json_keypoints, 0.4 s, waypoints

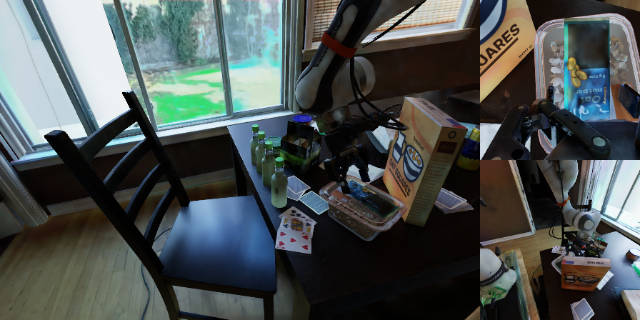R 416 -79 86, -54 -5 -84, -9 100 0, 78. Camera 95 396 514, 78 -33 -53, -44 -89 -8
{"arm": {"points": [480.1, -72.8, 186.8, 420.1, -127.9, 85.9, 411.3, -30.2, 85.5]}}

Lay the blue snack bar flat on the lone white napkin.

{"arm": {"points": [479.2, -72.4, 188.7, 419.5, -127.4, 87.5, 410.8, -29.0, 87.4]}}
